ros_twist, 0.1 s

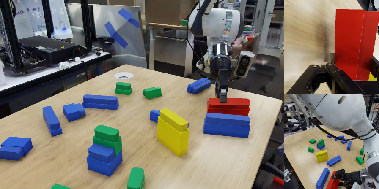R 351 -216 51, -49 64 -60, -30 52 80, 57. Camera 44 475 432, 63 -64 -44, -72 -70 0

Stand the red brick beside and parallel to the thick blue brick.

twist: {linear: {x: 0.001, y: 0.000, z: -0.013}, angular: {x: 0.00, y: 0.00, z: 0.00}}
gripper: {position: 0.017}
